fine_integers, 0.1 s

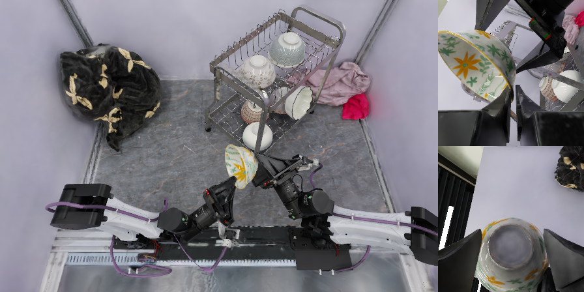R 158 -70 305, 79 50 35, 22 30 -93, 77. L 106 -9 265, 51 -81 28, -9 -38 -92, 4. Camera -170 9 954, 50 3 -87, 1 -100 -3
15832,-6968,30515,-10469,6789,-7582,7705,10570,-929,26497,-7136,16082,-23295,442

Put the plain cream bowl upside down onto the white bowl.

15798,-6718,31183,-10324,6770,-7821,7786,10555,-941,26502,-7115,16093,-23309,0
